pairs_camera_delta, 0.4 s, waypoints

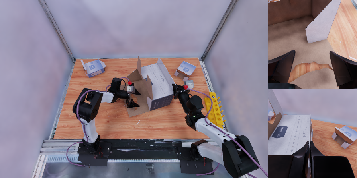R 247 -26 877, -29 -85 45, 96 -26 14, 2. L 33 73 1000, 98 16 14, -6 84 -54, 87. Camera 953, -2 -53 -85

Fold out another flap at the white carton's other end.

R: position x=-2 y=+0 z=-1 rotation rx=+0.6 ry=+0.1 rz=+0.2 grip=-2 | L: position x=+0 y=+3 z=-5 rotation rx=-0.6 ry=+0.9 rz=+0.8 grip=-1
